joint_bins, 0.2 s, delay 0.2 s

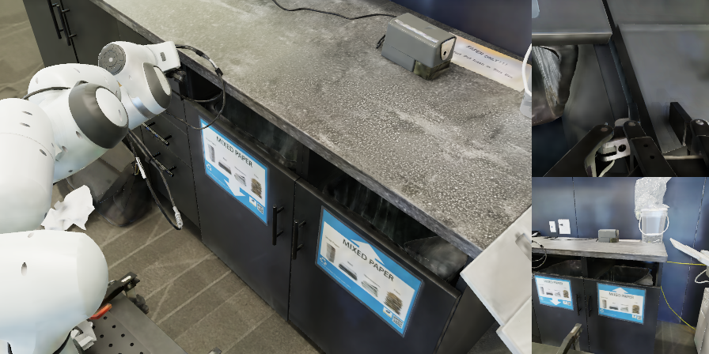R joints 55 88 -32 -45 2 180 56, 707 615 -77, 71 38 -59, -28 92 26, 35. Camera -28 -452 752, 51 50 -70, 70 -72 0

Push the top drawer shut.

128 128 128 127 128 128 128 99
